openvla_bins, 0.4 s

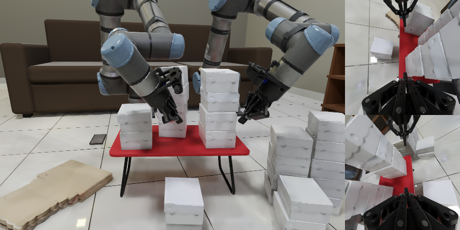R 20 17 730, 51 58 64, 4 73 -69, 0. L 232 17 737, -49 72 50, -5 -59 80, 1. Camera 569, 1 -96 -28

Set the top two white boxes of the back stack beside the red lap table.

136 113 128 128 128 128 0 134 112 128 128 128 128 1
